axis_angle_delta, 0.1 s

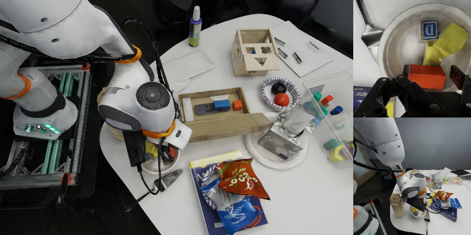R 379 -154 59, 1 -1 -100, -24 97 -1, 69. Camera 409 -407 804, 3 45 -89, 100 -6 0

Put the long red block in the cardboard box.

position: 0.6 -0.1 -0.9; rotation: -0.06 0.06 -1.00 1.5; gripper: 6.9
